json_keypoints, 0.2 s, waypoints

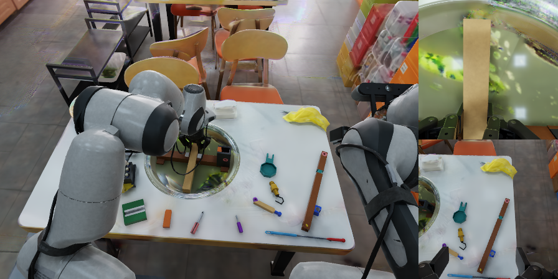R 350 -335 400, 48 0 -88, 2 -100 1, 89. L 603 119 -19, -1 2 -100, -7 -100 -2, 31. Camera -120 -2 952, 63 5 -78, 8 -100 0
{"right": {"points": [292.9, -334.6, 505.1, 349.3, -280.4, 399.0, 351.0, -389.5, 400.3]}, "left": {"points": [603.3, 116.0, 100.6, 600.8, 93.3, -20.0, 604.6, 144.6, -18.8]}}

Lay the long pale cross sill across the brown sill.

{"right": {"points": [292.9, -334.6, 505.1, 349.3, -280.4, 399.0, 351.1, -389.6, 400.3]}, "left": {"points": [603.7, 116.2, 100.6, 602.1, 106.6, -19.6, 603.9, 131.3, -19.1]}}
